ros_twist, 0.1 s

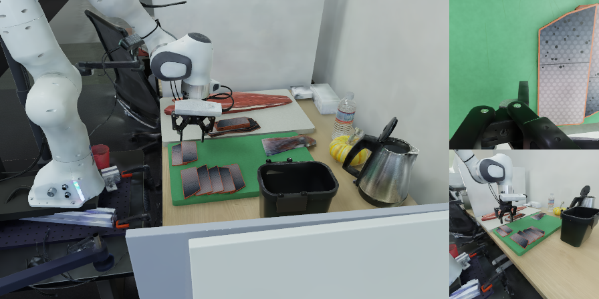R 359 61 81, -11 1 -99, -99 9 11, 67. Camera 285 -944 741, 15 81 -57, 98 -18 0

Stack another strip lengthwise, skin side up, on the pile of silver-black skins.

twist: {linear: {x: 0.000, y: 0.000, z: 0.000}, angular: {x: 0.00, y: 0.00, z: 0.00}}
gripper: {position: 0.066}
